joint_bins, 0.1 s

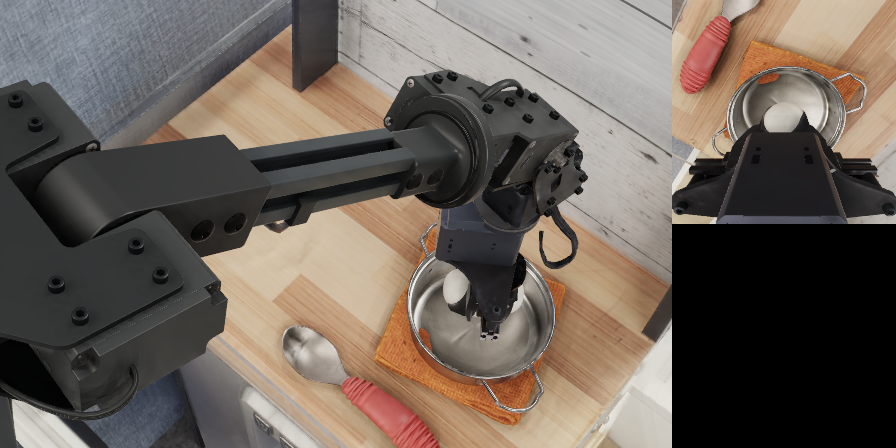R joints -9 13 19 2 59 -136, 313 -51 70, 1 1 -100, 82 57 1, 27. Camera 35 -168 595, 40 35 -84, 66 -75 0

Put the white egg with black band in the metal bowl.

128 130 130 128 123 128 73
